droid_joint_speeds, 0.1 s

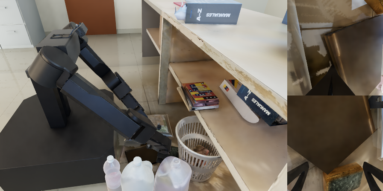R joints -48 14 104 -27 45 7 -37, 472 -163 -349, 6 39 -92, 34 86 39, 99. L joints 33 -1 -75 36 89 9 -29, 403 -44 -369, 13 -49 -86, -7 -87 48, 0. Camera 252 -850 573, 12 82 -56, 99 -14 0

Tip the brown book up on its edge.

[-0.01, -0.01, -0.01, -0.10, 0.00, 0.06, 0.05, 0.00, 0.02, 0.08, 0.00, -0.10, -0.01, -0.01, 0.00, 1.00]
